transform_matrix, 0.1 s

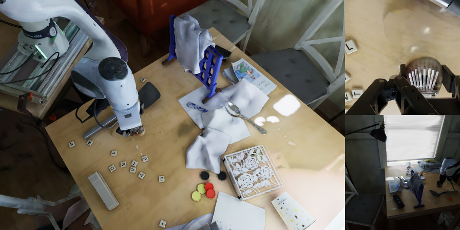R 496 -256 40, 0 -2 -100, 17 99 -2, 52. Camera 738 -534 820, -14 43 -89, 95 30 0
matrix: -0.985 0.171 0.002 0.496 0.171 0.985 -0.023 -0.256 -0.006 -0.022 -1.000 0.040; gripper: 0.052

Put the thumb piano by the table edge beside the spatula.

matrix: -0.985 0.172 -0.007 0.494 0.172 0.985 -0.003 -0.253 0.006 -0.004 -1.000 0.041; gripper: 0.013
